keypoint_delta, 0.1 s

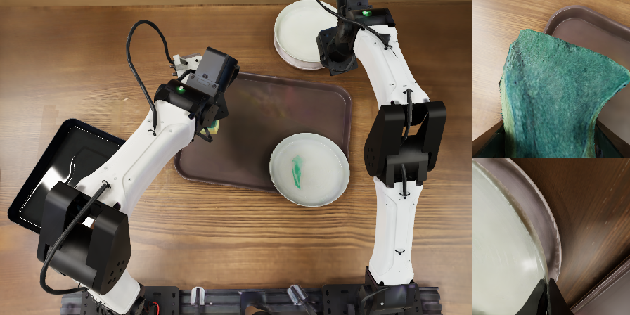R 215 842 527, -11 95 30, 29 32 -90, 2. L -79 759 367, -10 88 47, 96 -3 28, 52. Camera 904, 0 95 31, 100 0 0

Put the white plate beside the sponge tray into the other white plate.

R500504500501502497499499505 L500500500461502489539499511
